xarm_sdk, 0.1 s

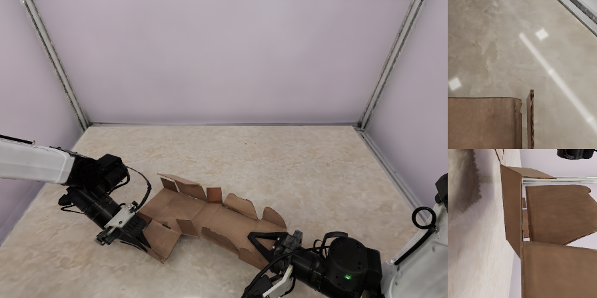R 178 -59 109, 58 80 -14, 8 12 99, 1. L 183 183 67, -36 -69 -64, -86 51 -7, 1. Camera -86 4 580, 76 0 -65, 0 -100 0
right.set_servo_cartesian([178.1, -59.4, 109.4, 98.1, 0.4, 143.9])
right.set_gripper_position(11)
left.set_servo_cartesian([183.3, 182.7, 67.3, -173.5, -50.2, -125.8])
left.set_gripper_position(5)

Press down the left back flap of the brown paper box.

right.set_servo_cartesian([177.4, -64.5, 83.6, 104.0, 1.8, 143.4])
right.set_gripper_position(0)
left.set_servo_cartesian([186.0, 183.8, 69.7, -174.2, -50.6, -123.9])
left.set_gripper_position(0)
